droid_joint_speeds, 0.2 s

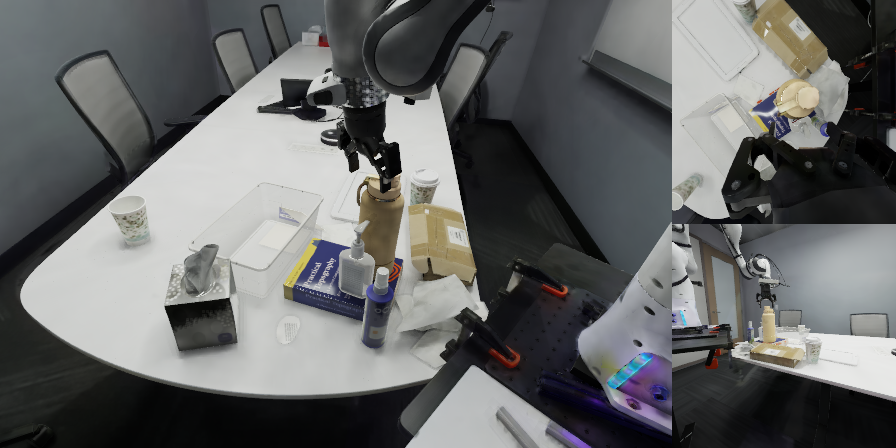R joints -15 5 24 -137 -22 137 -57, 478 40 296, -2 -21 -98, -99 16 -1, 88. Camera 91 543 641, 56 -59 -58, -71 -70 3

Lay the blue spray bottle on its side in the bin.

[0.61, 0.67, -0.06, 0.59, -0.67, -0.72, 0.97, 0.01]
